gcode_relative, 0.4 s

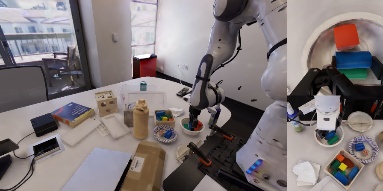R 354 -184 43, -1 -1 -100, -65 76 0, 60. Camera 38 530 647, 65 -59 -48, -66 -75 2

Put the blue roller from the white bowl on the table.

G91 G1 X20.1 Y-32.0 Z50.0 A0.6 B3.5 C-14.1 S19.1
